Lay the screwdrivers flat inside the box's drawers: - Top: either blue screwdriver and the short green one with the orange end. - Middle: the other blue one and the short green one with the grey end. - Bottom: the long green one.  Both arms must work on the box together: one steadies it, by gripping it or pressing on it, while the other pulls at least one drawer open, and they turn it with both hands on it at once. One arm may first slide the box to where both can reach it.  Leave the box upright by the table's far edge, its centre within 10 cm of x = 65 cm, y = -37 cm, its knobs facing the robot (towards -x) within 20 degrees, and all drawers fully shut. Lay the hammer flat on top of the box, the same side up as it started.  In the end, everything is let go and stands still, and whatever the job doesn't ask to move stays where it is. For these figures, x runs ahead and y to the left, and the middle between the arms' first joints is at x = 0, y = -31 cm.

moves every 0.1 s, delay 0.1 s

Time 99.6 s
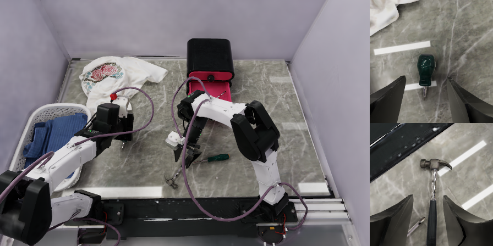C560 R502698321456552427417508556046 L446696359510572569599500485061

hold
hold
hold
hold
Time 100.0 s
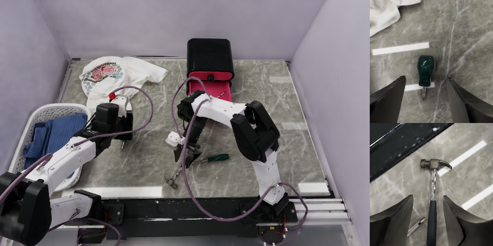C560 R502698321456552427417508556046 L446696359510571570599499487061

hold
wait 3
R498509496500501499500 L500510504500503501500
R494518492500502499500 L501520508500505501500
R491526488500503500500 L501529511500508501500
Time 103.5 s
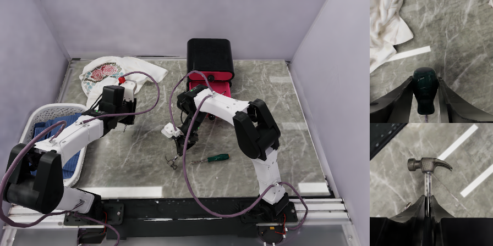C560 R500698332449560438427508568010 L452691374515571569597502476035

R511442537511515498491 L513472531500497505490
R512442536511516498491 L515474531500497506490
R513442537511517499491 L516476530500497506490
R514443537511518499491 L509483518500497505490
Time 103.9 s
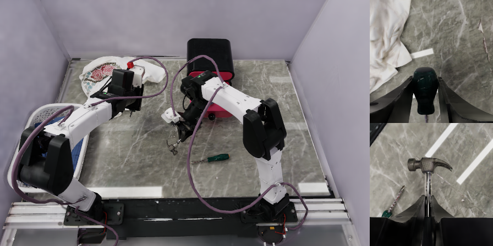C560 R501688344444567452438505578010 L459683387513571569597506475035

R516443537511519499491 L502488507500496504490
R516442537512520500491 L496493498499496503490
R517442537512521500491 L496492498500496502490
R517442538512522500491 L496491500501496502490
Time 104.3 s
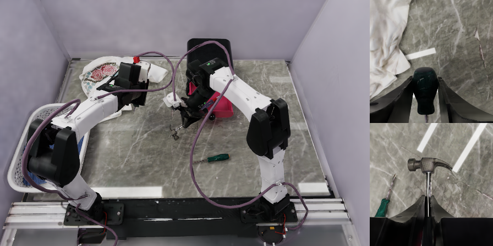C560 R504681353441572464451503587010 L461683388512572568597508475035

R516442540513523501491 L497490501502497501490
R517443542513524502491 L498490502502497501490
R518446542513524502491 L499491502
R517446544513525503491 L500493501
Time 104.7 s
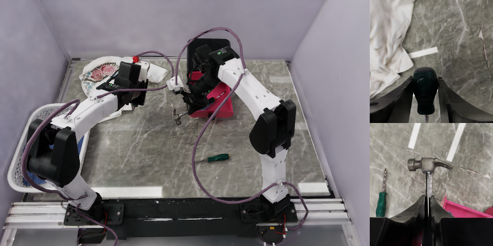C560 R508672365438576482472500596010 L459681389508572569597510478035

R515447547514526504491 L501496500
R514451549514527505491 L501498499
R514455551513528505491 L500498499
R514458554513528506491 L500498499
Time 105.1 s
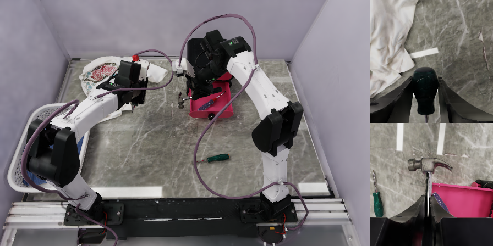C560 R511664374436577499491494599010 L459681389508572569597510479035

R514459556513529507491 L500498499
R514462558513529508491 L500498499
R515462558513530509491
R515461559514530510491
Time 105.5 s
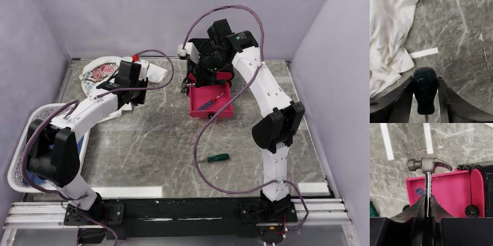C560 R514660386438576518517491598010 L459681389508572569597510479035

R515459560515530511491
R515458561515530512491
R515457562516530513491
R516457561516530514491 L500503500
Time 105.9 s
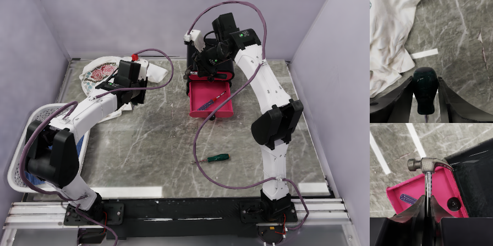C560 R517659399442573535542490590010 L459680389508571570597510479035

R517457560516530515491 L500503500
R518455560517530516491 L500502500
R518453561519530516491 L501502500
R519453561519529517491 L501502500
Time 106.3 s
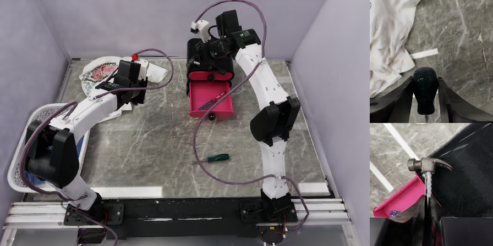C560 R520660411448569550565493576010 L459680389508571570597510479035

R519452560520529518491 L501502500
R516452548519522515491 L500502500
R517451545519520514491 L500502500
R516452541519519514491 L500502500
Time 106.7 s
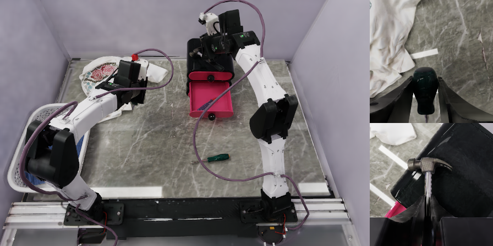C560 R523659423455561565581499558010 L459680389508571570597510479035

R516455541518518513491 L500502500
R515456536517515511491 L500502500
R516458533517514510491 L500502500
R516455530517513509491 L500502500
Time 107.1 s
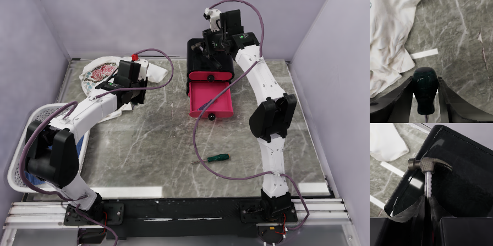C560 R524660428459558570587503549010 L459680389508571570597510479035

R516449529519512509491 L500502500
R516450528519511509491 L500502500
R516453528518511509491 L500502500
R516456527517511508491
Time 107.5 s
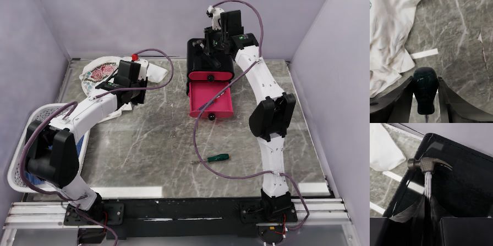C560 R525659432461554575590506543010 L459680389508571570597510479035

R516456526516511508491
R515457523516509506491
R514456520516507505491
R514453518516506504491
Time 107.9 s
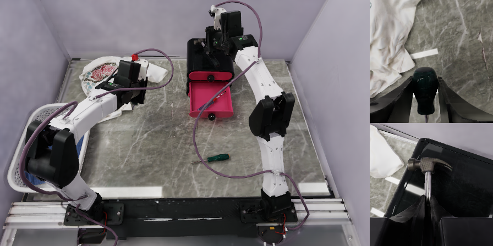C560 R526660434463553577592509538010 L459680389508571570597510479035

R513451517517505504491
R513451517517505504491
R513452517517505504491
R512454515515504503491
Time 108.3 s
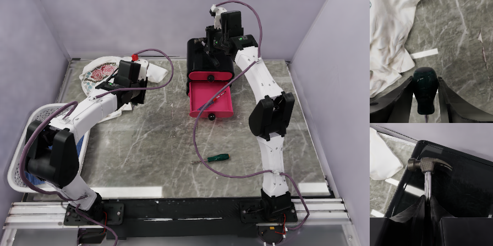C560 R526660436464551578593509536010 L459680389508571570597510479035

R509458511513503503491
R503462506511501503491
R498472502509500502491
R497482498505500501491
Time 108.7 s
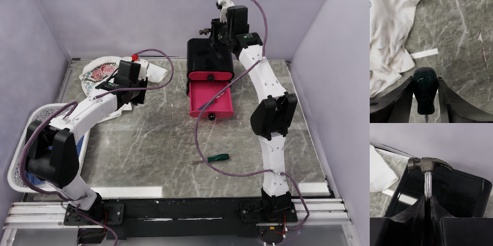C560 R530653440467543584594508533010 L459680389508571570597510479035

R498486496
R498492495
R497500496
R497508498
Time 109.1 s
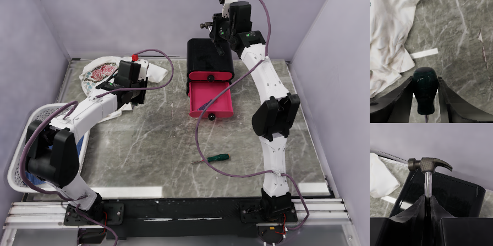C560 R531646440467537587594507533010 L459680389508571570597510479035

R497512499497499499491
R497512499497499499491
R497510499
R498508500
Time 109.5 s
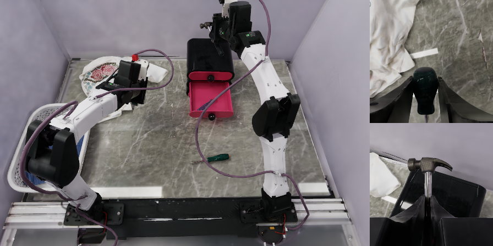C560 R530647440466538586594507533010 L459680389508571570597510479035

R499508500
R500507500
R500507500
R500506500
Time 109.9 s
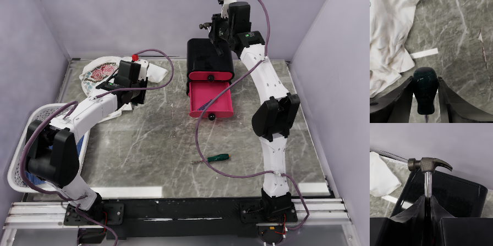C560 R530647439466539586594507534010 L459680389508571570597510479035

R500505501
R500505501
R500505501
R500504501
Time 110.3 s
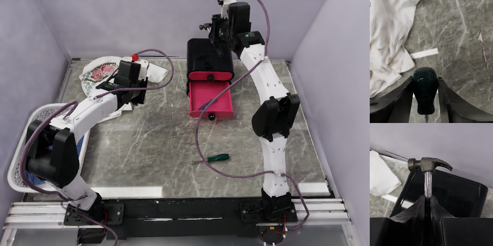C560 R530648439466539586594507534010 L459680389508571570597510479035

R500503501
R500503502
R500503502
R500503501
R500502501
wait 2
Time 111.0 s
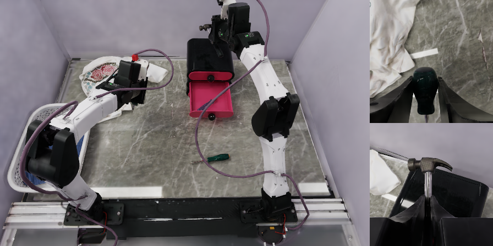C560 R530648439466540585594507533010 L459680389508571570597510479035

R500514501498500500491
R500527501495500499491
R500540501490500497491
R501544501487500496491
R501536501489500497491
R501524498493500498491
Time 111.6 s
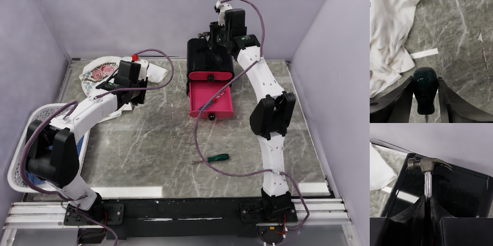C560 R529660440467548581594508533010 L459680389508571570597510479035

R502511496497500499491
R502503497
R502503496
R503502495
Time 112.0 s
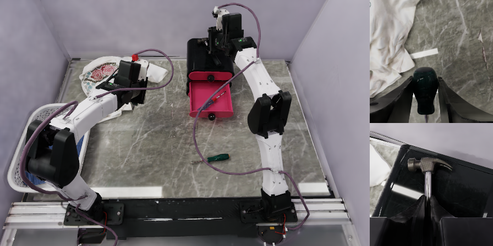C560 R529665441468551580594508533010 L459680389508571570597510479035

R503503495498500499514
R503503494498500499513
R503502494498500499511
R503503494
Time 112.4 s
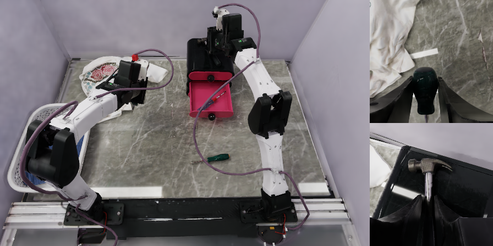C560 R529664441467550581594508533022 L459680389508571570597510479035

R503503493497500499500
R503503493497500499500
R504489494499500499500
R504474496501500500500
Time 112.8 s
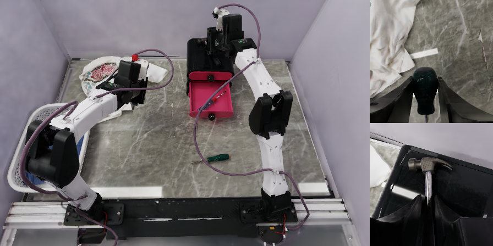C560 R529664440468550580594508533022 L459680389508571570597510479035

R505463491503501501534
R507453488506502502534
R510462478504504502524
R512465468502505502500
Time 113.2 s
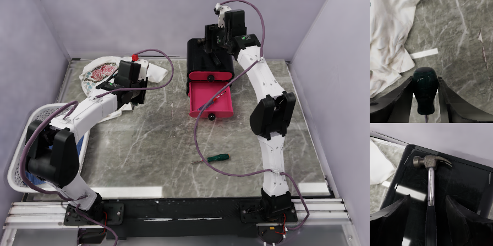C560 R530659437468551580594508533054 L459680389508571570597510479035

R514469463502507502500 L512496505500502500490
R513471464503508502500 L524492510501504501490
R511479465503509502500 L536488515502506501490
R508484468503509502500 L541482517503507501490
